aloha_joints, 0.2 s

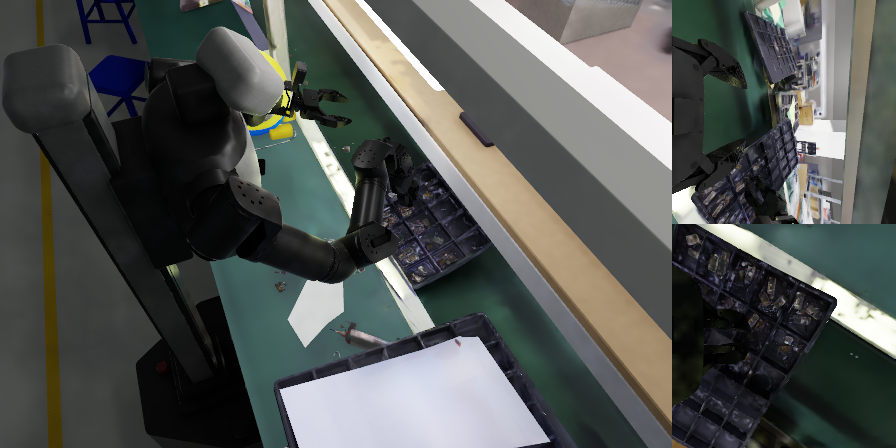R joints -51 -9 67 -79 59 25 79, 553 23 97, 40 3 -92, 75 57 35, 16. L joints 14 8 27 -130 6 37 -38, 485 329 226, 92 -28 -26, -29 -96 -2, 92. Camera -16 -780 1175, 23 58 -78, 93 -37 0
[0.251, 0.143, 0.465, -2.266, 0.101, 0.647, -0.665, 1.00, -0.888, -0.151, 1.165, -1.377, 1.033, 0.445, 1.373, 0.17]

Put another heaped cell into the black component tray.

[0.251, 0.143, 0.465, -2.266, 0.101, 0.647, -0.665, 1.00, -0.889, -0.142, 1.174, -1.359, 1.037, 0.447, 1.370, 0.34]
